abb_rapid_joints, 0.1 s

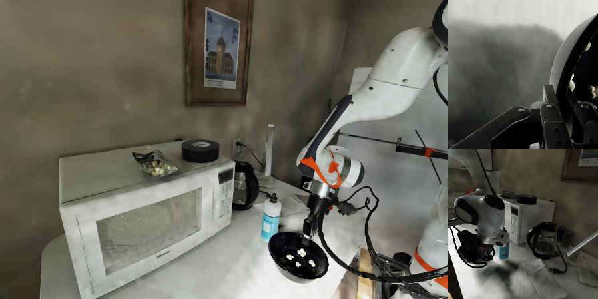R joints -10 -1 -13 -165 46 150 -61, 282 -69 81, 3 39 -92, 10 91 39, 10. Camera 190 538 573, 59 -75 -30, -77 -64 5
MoveAbsJ [-9.8,-1.3,-13.0,-165.4,46.3,149.5,-60.5], vmax, fine, tool0;
g_MoveTo 10.0;

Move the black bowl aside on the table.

MoveAbsJ [-7.4,2.0,-11.0,-165.7,55.9,153.7,-65.9], vmax, fine, tool0;
g_MoveTo 0.0;
